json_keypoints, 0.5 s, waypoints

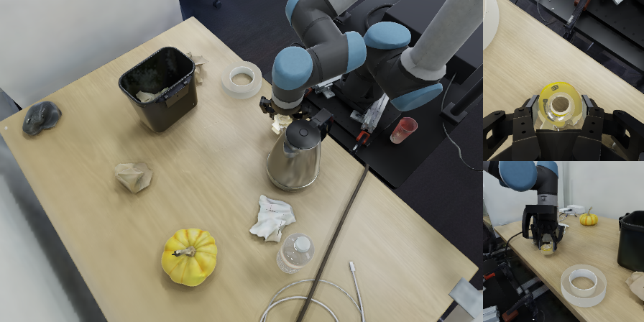R 344 -50 46, -23 -14 -96, -55 84 1, 49. Camera 776 251 780, -30 -34 -89, -74 67 0
{"arm": {"points": [371.4, -33.4, 161.8, 363.2, -79.0, 45.9, 325.5, -21.3, 46.3]}}

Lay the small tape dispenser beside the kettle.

{"arm": {"points": [367.0, -34.0, 151.8, 349.1, -63.2, 35.9, 333.1, -38.9, 35.9]}}
